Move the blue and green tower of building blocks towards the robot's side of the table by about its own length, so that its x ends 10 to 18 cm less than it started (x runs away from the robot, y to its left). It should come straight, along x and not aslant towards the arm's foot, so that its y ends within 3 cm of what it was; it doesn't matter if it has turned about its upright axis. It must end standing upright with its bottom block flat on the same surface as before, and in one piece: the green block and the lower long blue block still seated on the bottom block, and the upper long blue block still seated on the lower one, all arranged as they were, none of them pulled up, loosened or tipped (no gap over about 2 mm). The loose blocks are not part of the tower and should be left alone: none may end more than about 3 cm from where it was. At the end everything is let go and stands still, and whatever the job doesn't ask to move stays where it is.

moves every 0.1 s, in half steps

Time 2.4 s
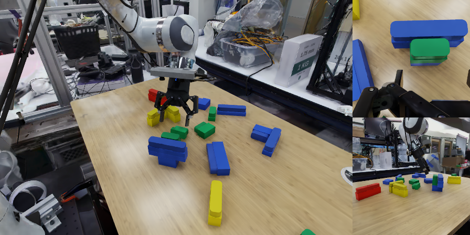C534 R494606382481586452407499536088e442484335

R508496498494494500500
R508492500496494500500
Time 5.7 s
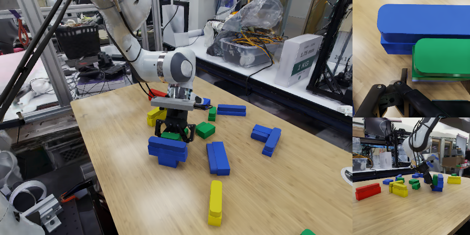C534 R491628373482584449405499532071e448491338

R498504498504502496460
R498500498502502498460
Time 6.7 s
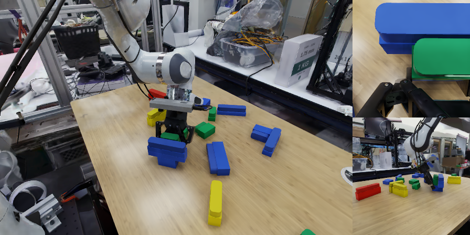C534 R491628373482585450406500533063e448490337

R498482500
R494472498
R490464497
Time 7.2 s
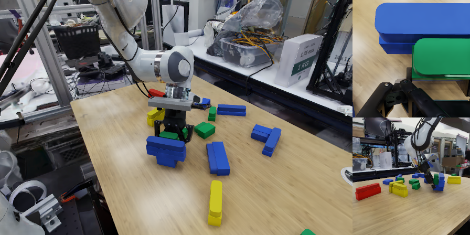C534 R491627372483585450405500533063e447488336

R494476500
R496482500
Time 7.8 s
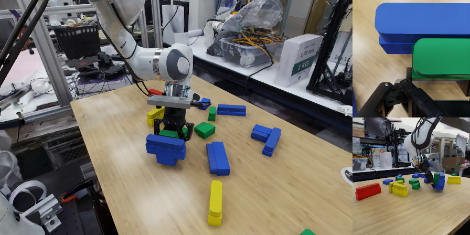C534 R491625373484585451405501532063e446487335

R494490500
R494494500
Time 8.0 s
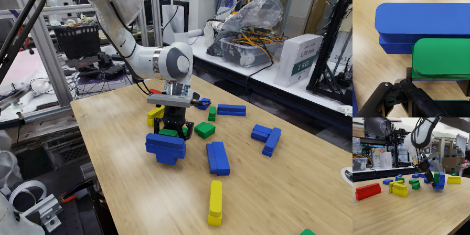C534 R491624373484585450405501533063e445487335

R496498500
hold
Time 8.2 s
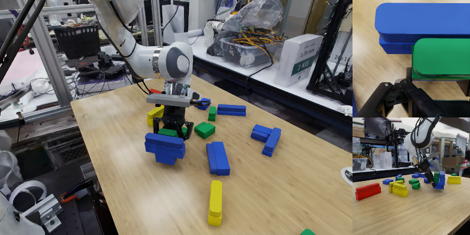C534 R490624372483585450406500533063e445487335

hold
hold
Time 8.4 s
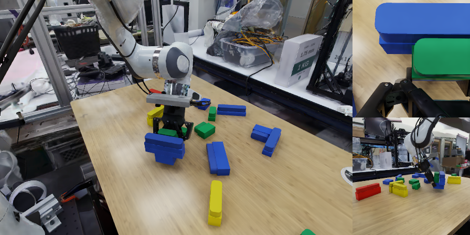C534 R490624372482585450406500533063e445487335

hold
hold
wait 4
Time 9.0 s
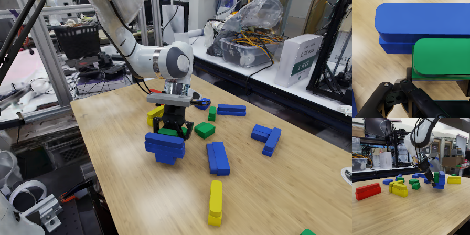C534 R490623373482585450406500533063e445487335

hold
R500504500
R479502491
R461502482
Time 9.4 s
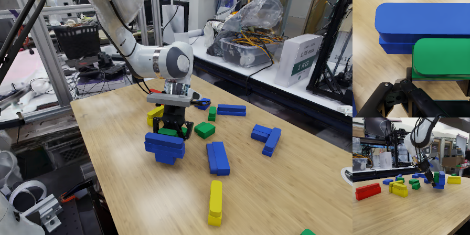C534 R490623373482585450406500533063e445487335

R434500470
R415496461
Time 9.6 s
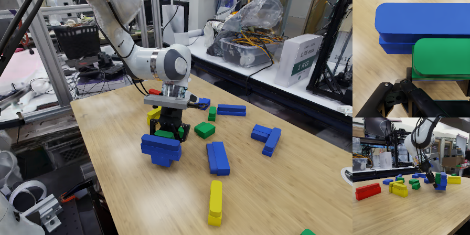C534 R487624371481584449406498533063e445486335

R415492461
R411492459503502492490
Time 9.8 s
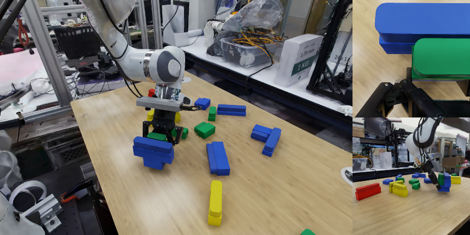C534 R479625368479583448405497532063e442484334

R413494459503502492490
R417496459503502492490
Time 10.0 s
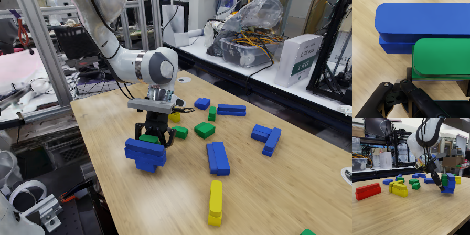C534 R473624365479583448405496532063e440481332

R438496470505502490490
R450502475505502490490
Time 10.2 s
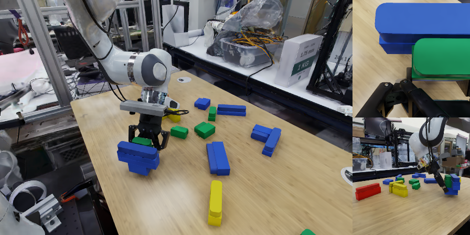C534 R468625363479583448405497532063e437479331

R457504479505502490490
R461508482505502492490
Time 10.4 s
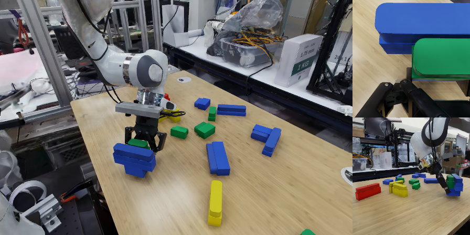C534 R466625362480583448405497532063e436478331

R463508486505502492490
R469508490505504492490
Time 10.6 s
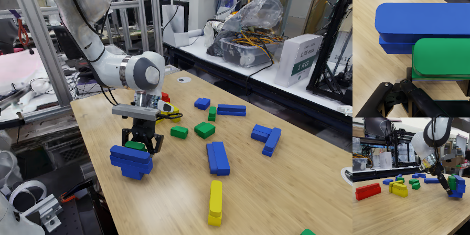C534 R464626360480583448405497532063e435478330

R475504492505504492490
R480506495505502492490
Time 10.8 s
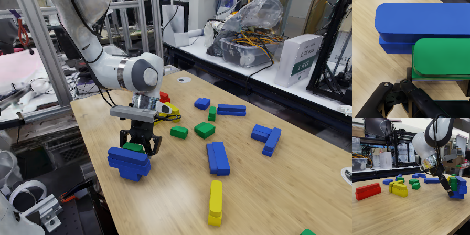C534 R462627359479583448405497532063e435478330

R484510497503502492490
R484514499503502492490
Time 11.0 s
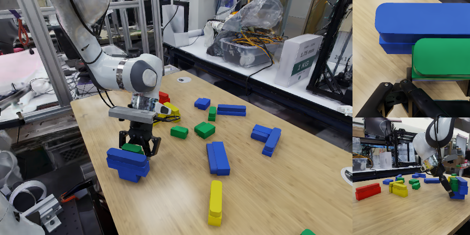C534 R461627359479583448405497532063e435478330

R486516499503502492490
R488514501503502492490
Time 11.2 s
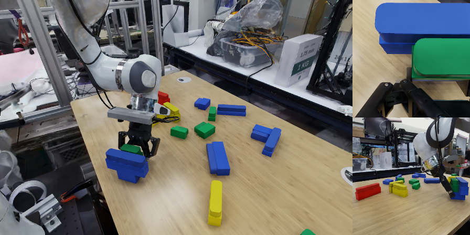C534 R461627359479583448405497532063e435478330

R492512500503502492490
R494510502503502492490
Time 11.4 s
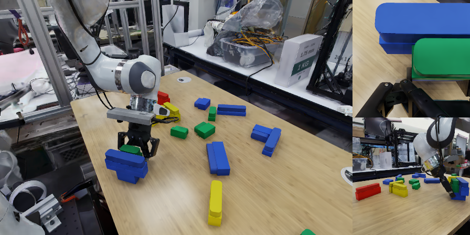C534 R460628359479583448406497533063e435478330

R496508504503502492490
R496508504503500492490
R496508504503500492490
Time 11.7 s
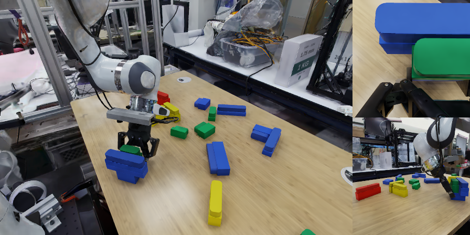C534 R460628359479583449406497533063e435478330

R496506500503500492490
R498504498502500494490
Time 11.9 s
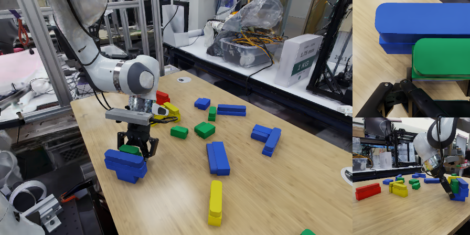C534 R460628359481584450406499534063e434477330

R500504496
R502504496
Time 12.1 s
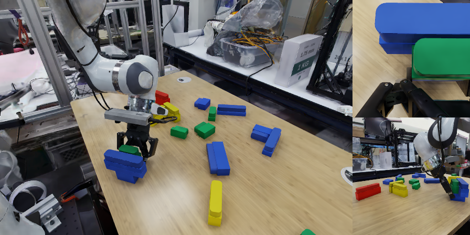C534 R460628360481584450406499534063e434477330

R502504496
R502504496
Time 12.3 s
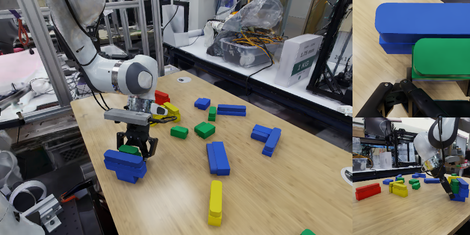C534 R460628360482585450406499533063e434477330

R502504496
R502502496
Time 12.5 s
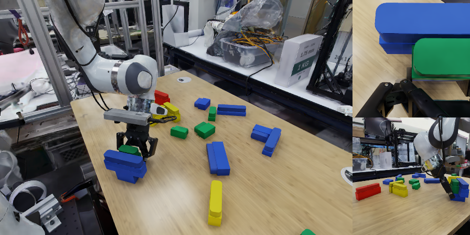C534 R460628360482585450406500533063e434477330

R502502496
R502502496
R502502496500500500517
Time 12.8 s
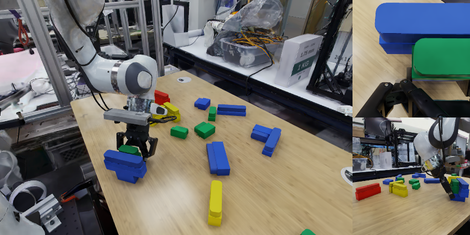C534 R460628360482585450406500533063e434477330

R502502496500500500517
R502502496500500500517
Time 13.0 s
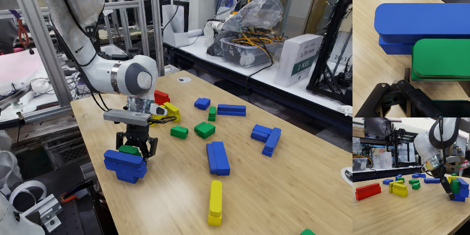C534 R460629359482585450406500533073e434477330

R502502498500500500511
R504498504
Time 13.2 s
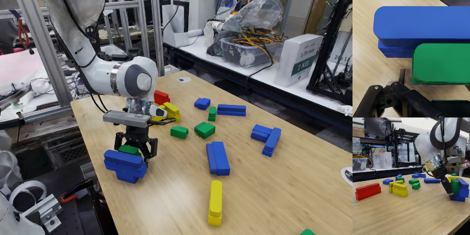C534 R459629358482585450406500533080e434477330

R504496506
R504496506
R504496506
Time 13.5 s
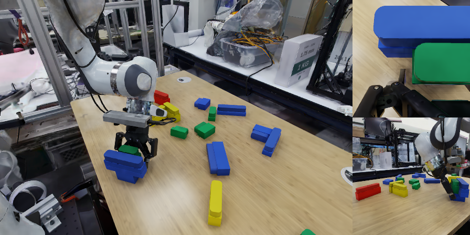C534 R459629358482585450406500533080e434477330

R502496506
R502496504
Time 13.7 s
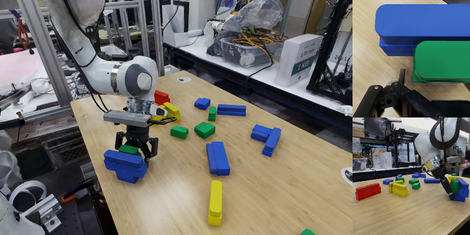C534 R460629359483585450406500533080e434477330

hold
hold
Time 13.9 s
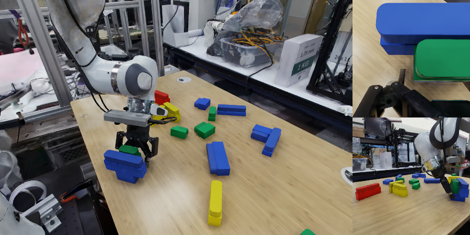C534 R460629359483585450406500533080e434477330

R503472512498500502508
R506446526498500502508
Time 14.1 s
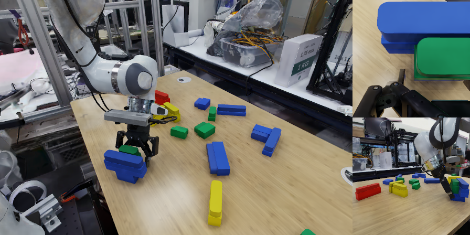C534 R461628360483585450406500533085e433477330

R508408536498500502507
R507376544
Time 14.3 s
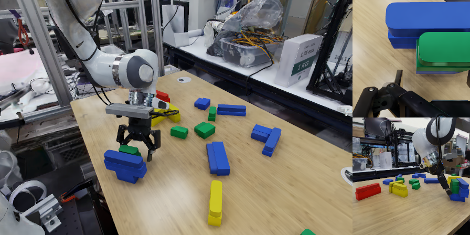C534 R462623363484585450406502533088e431475329

R502374536
R498382528
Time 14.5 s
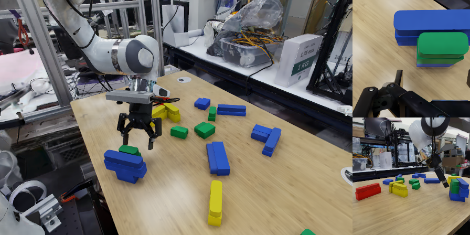C534 R464614366485585450406503533088e428473327

R491422513500500506500
R486456503500500508500
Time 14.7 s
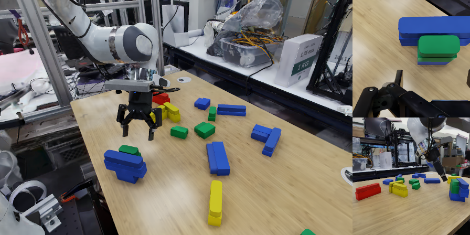C534 R465607368486585450406503533088e425471325

R484482497500500508500
R482494495501500510500
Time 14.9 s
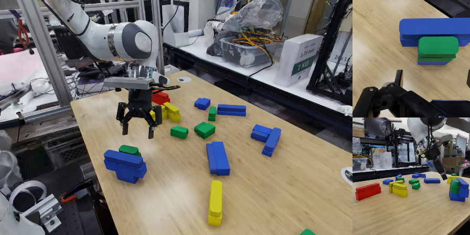C534 R465606368486586450406503533088e424471325

R482496495499500510500
R482496495499500510500
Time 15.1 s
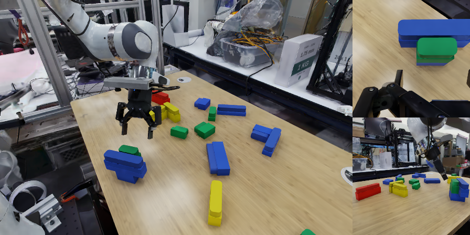C534 R464606368484585450406502533088e424471325

R488496497500500506500
R492498500
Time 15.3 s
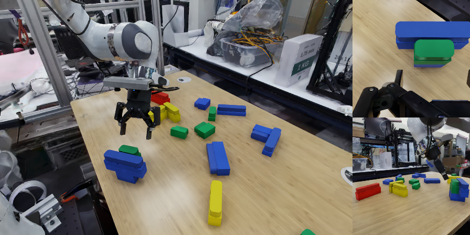C534 R463606367483585450406500533088e424471325

R496498500
hold
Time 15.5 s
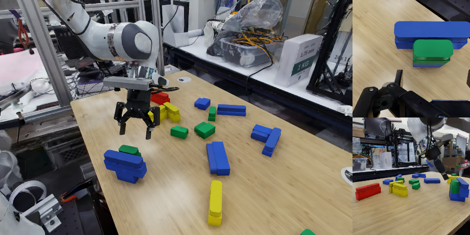C534 R463606367482585450406500533088e424471325

hold
hold
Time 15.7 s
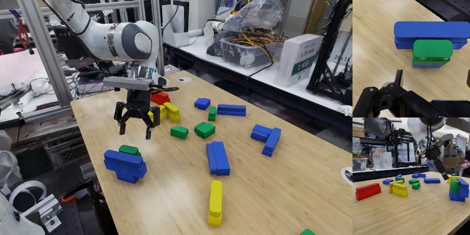C534 R463606367482585450406500533088e424471325

hold
hold
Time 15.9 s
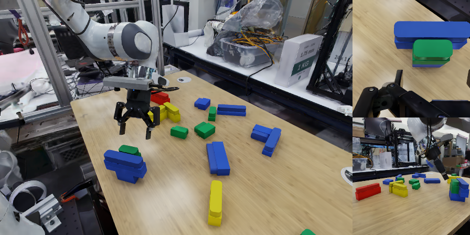C534 R463606368482585450406500533088e424471325

hold
hold
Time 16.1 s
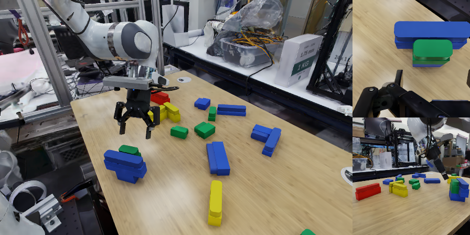C534 R463606368482585450406500533088e424471325

hold
hold
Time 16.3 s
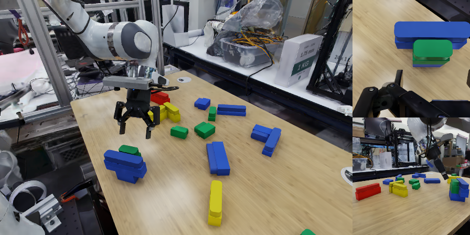C534 R463606368482585450406500533088e424470325

hold
hold
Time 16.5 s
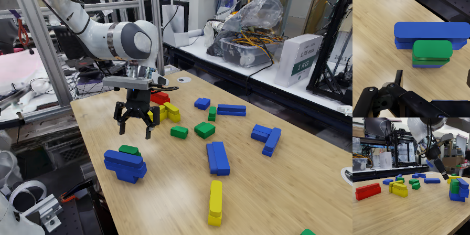C534 R463606367482585450406500533088e424470325

hold
hold
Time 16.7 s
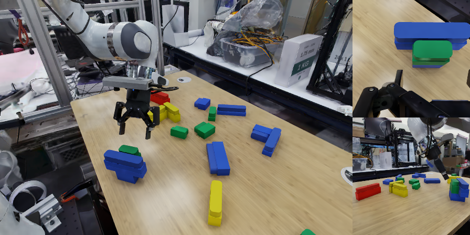C534 R463606367482585450406500533088e423470325

done
